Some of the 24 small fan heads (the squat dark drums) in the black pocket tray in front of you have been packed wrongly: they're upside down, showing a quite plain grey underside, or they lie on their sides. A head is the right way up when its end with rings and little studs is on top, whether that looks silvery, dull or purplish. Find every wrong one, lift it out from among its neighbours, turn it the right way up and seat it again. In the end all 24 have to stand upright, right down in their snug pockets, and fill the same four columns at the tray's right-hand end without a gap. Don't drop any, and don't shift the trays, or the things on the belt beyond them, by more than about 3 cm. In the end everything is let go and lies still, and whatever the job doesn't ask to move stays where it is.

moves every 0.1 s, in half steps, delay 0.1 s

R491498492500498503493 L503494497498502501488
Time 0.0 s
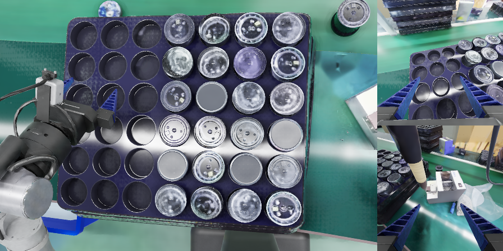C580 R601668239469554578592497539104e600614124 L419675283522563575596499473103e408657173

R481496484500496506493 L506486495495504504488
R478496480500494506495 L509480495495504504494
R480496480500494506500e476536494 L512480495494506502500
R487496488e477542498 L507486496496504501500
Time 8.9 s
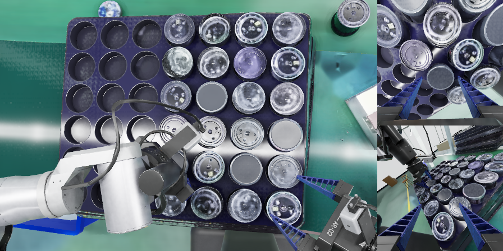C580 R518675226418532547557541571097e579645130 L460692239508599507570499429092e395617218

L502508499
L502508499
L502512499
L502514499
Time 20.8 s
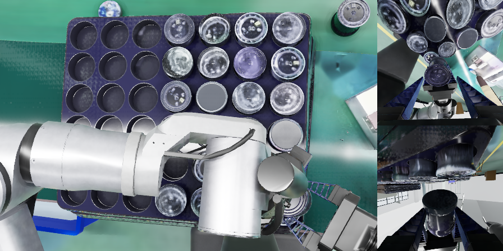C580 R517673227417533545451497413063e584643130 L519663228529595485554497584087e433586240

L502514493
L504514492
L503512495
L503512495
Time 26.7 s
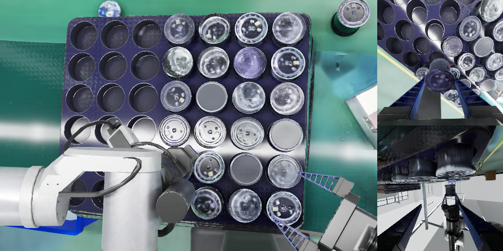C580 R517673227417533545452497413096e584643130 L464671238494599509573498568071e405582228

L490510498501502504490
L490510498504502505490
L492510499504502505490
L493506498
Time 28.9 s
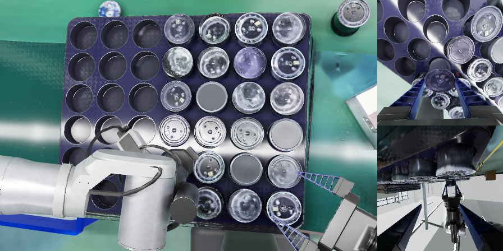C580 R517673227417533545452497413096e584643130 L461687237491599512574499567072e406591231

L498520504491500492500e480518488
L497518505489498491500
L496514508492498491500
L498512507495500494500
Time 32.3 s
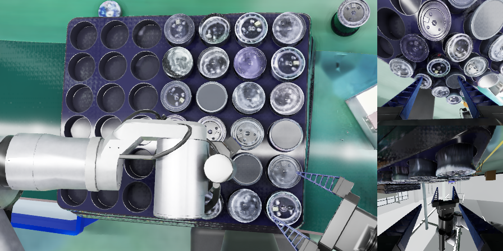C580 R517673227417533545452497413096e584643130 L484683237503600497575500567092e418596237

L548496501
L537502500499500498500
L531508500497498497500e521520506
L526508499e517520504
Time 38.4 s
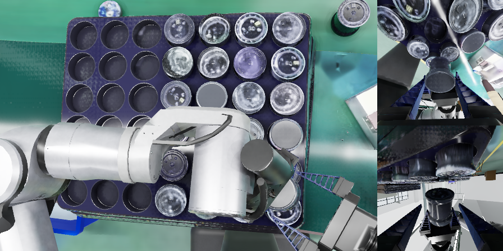C580 R517673227417533545452497413096e584643130 L516669228530593480558499582070e428602241

L512496493
L512496493497500497490
L512496495e504512499
L512496495499498498490
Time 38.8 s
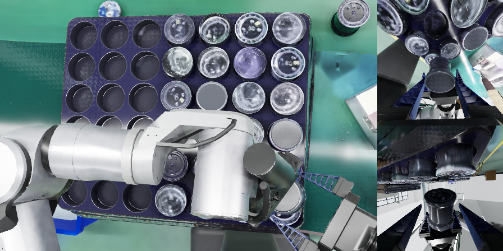C580 R517673227417533545452497413096e584643130 L518669227532592479557499582070e429603241

L510498494
L505498496
hold
hold
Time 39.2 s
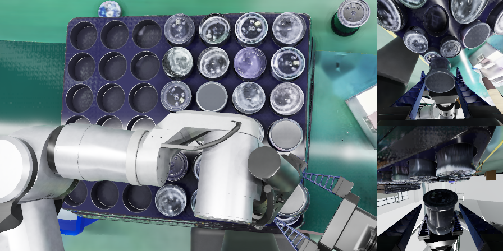C580 R517673227417533545452497413096e584643130 L520668226533592479556499583070e430605241

hold
hold
R500500500500500500460
R500500500500500500460
R500500500500500500469
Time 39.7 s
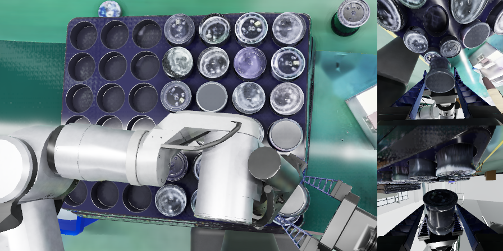C580 R517673227417533545452497413073e584643130 L520668226533592479556499583070e430604241

R500500500500500500488
R500500500500500500488
R500500500500500500488
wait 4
L500500500499500498518
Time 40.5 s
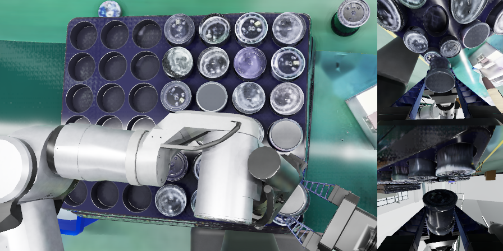C580 R517673227417533545452497413063e584643130 L520668226533592479556499583070e430604241

L500500500499500498518
L500502500500500500513
hold
hold
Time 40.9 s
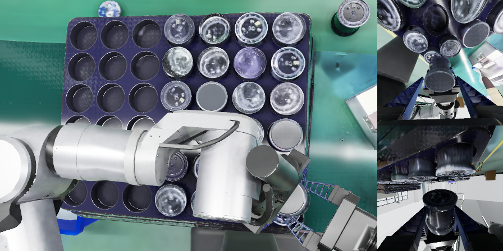C580 R517673227417533545452497413063e584643130 L520668226533592479556499583087e430604241

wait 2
L497472515
L493444529
L498458528
L499488511
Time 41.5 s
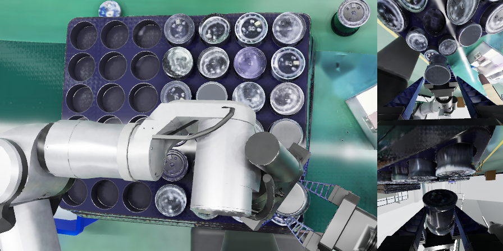C580 R517673227417533545452497413063e584643130 L519662229533592478556499583087e430602241

hold
hold
R500500500526490484490 L498498501496500501500
R500500500551480470490 L497498500493502504500
R498496501568474463490 L500500500491504505500
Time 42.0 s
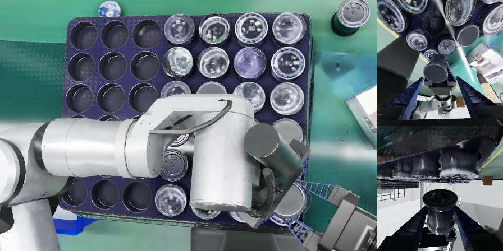C580 R517673227417534545457513411063e584643130 L519661229532592477556501583087e430601241

R500496503577470458490 L500498500490506506500
R501496502579470457490 L501498502490506506500
R498496501579470457490 L501500502490506506500
R498496501577470458490 L500500500490504506500
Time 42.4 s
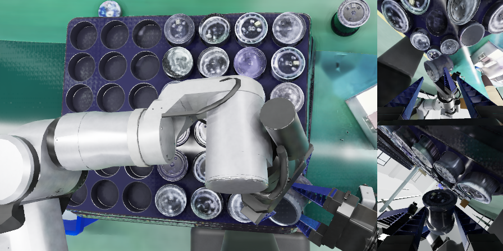C580 R517673227418534546489570429063e583645132 L519661229527591469560509580087e434602242

R498496501579468457490 L500500500490504506500
R498496501579468457490 L500498500488506507500
R497494500579470457490 L500498500488506507500
R497496500579470457490 L500500503490504506500
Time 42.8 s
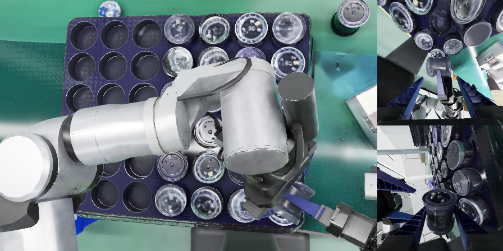C580 R517674226418533547529594484063e583646133 L519661229522589461562518576087e440602242

R499496498577470458490 L498500501490504506500
R499496498579470457490 L500498500490506506500
R499498498579470457490 L502498499490506506500
R497496500568472463490e501492492 L500500500490504506500
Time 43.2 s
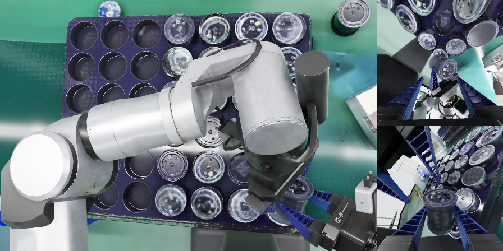C580 R518674226418532547554570547063e581646132 L519661229516587454564526572087e445603243

R497498500561476467490e504492492 L500500500491504505500
R497498497531488481490 L500498500495502504500
R497498497505498496490 Le506486500
Le500488500
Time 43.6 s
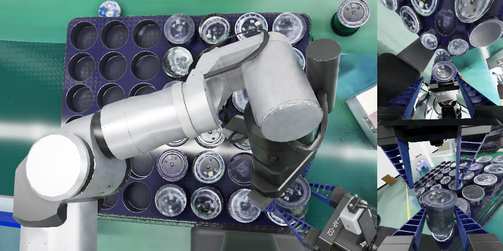C580 R518674227418532547557539573063e581645130 L519661228512585449565532569087e449603242

hold
hold
hold
hold
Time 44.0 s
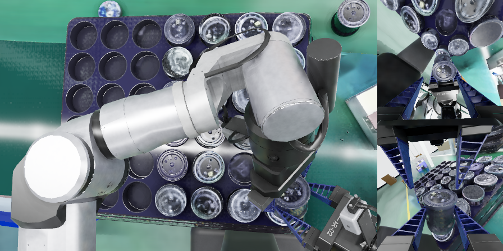C580 R518674227418532547557539573063e582644130 L519661229512585449565532569087e449602242

hold
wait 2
L504514502
L506526500
L504528499
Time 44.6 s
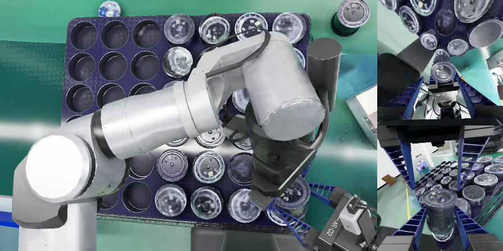C580 R518674227418532547557539573063e582644130 L519662229512585450565532569087e449602242

L504518499
L503514497
L503514495e500494500
L502514493e498492501
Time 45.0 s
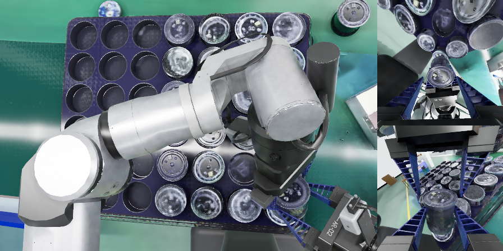C580 R518674227418532547557539573063e582644130 L520666228512585449565532569087e450604242

L499510496
L499510496
L500510494
L499510496
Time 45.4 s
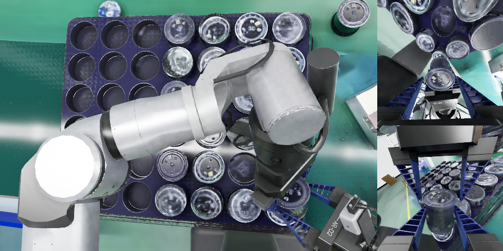C580 R518674227418532547557539573063e582644130 L520668228512585449565532569087e450604242

L500506497
hold
hold
hold
L500502500503500500468
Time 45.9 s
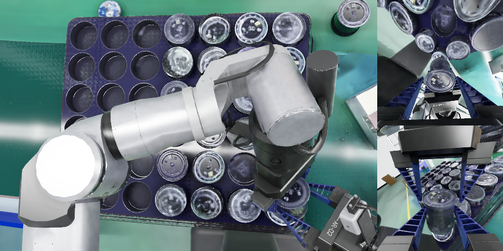C580 R518674227418532547557539573063e582644130 L520669227512585449565532569087e450604242

L499502498503500500468
L499500498500500500481
L500500500500500500485
L500500500500500500485
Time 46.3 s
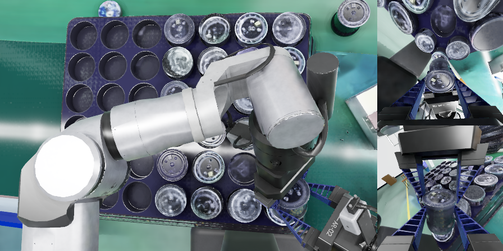C580 R517674227418532547557539573063e582644130 L520669227512586450565531569071e450604242

L500500500500500500485
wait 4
R500500500500500500534
R502500499500500500534
R502500499500500500524
R500502500500500500506
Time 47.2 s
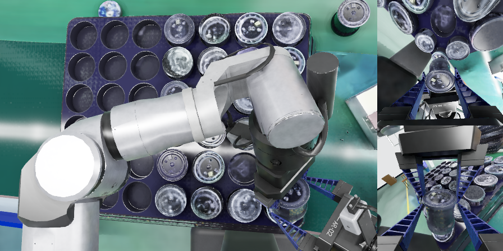C580 R518674227418532547557538573093e582644130 L520669227512586450565531569071e450604242

hold
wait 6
L484504509503502500490
L467508517
L449504527514504498490
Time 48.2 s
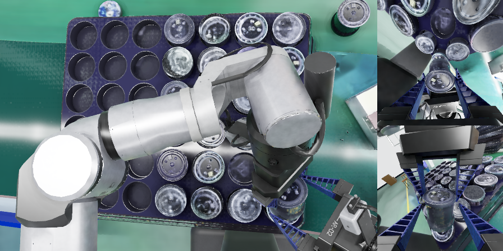C580 R518674227418532547557539573096e581645130 L518670228512586451565531569071e448604242

L441498532524506498490
L461494519517506499490
L468490514519506497490
L463488521523508496490
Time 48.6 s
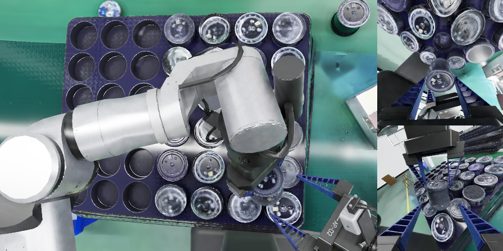C580 R518674227418532547557539573096e581645130 L508670234511592462568521570071e438600242

L469488516516506497490
L479496512517506496490
L479504515523506496490
L481502508519506497490
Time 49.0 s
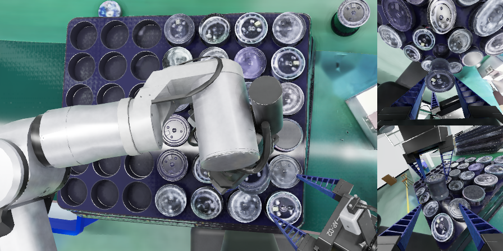C580 R518674227418532547557539573096e581645130 L502669237511596473571511570071e431597241

L488508502512504498490
L497512503507502499490
L497514500506502500490
L498512501507502499490
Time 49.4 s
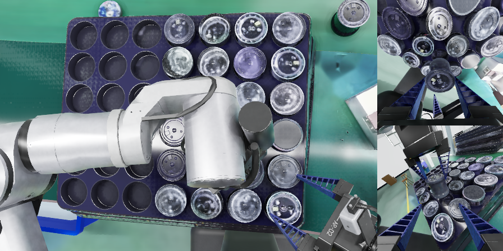C580 R518674227418532547557539573096e581645130 L500671238512598483573503568071e427596240

L497512500
L498512501504502499490e493514498
L498512501
L500504497502502499490
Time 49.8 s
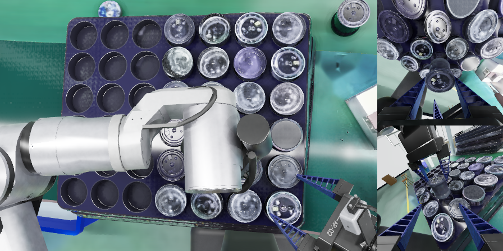C580 R518674227418532547557539573096e581645130 L499674239512598487574500567071e426597240

hold
hold
hold
hold
L503518500500498497507
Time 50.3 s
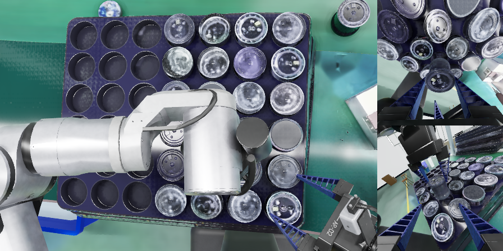C580 R518674227418532547557539573096e581645130 L499674239512598487575500567071e426598240

L504536499500498494500
L498546494
L496548495
L499540496
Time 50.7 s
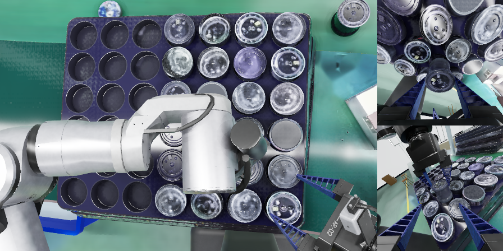C580 R518674227418532547557539573096e581645130 L499681239515598488574497567071e425601240

L499532498
L497522503
L495518504
L498516501501500502500
